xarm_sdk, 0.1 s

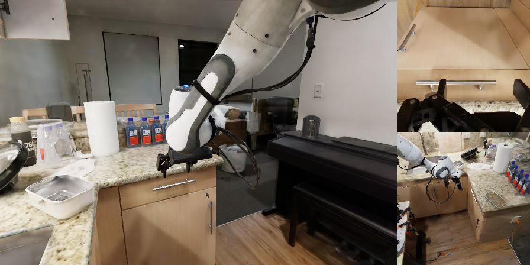R 673 222 27, 37 -1 -93, 4 100 0, 84. Camera 30 451 344, 87 -44 -22, -46 -89 -2
arm.set_servo_cartesian([673.0, 221.5, 27.5, -180.0, 21.9, 177.7])
arm.set_gripper_position(848)

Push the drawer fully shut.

arm.set_servo_cartesian([674.5, 222.3, 26.2, -179.9, 21.9, 177.8])
arm.set_gripper_position(850)
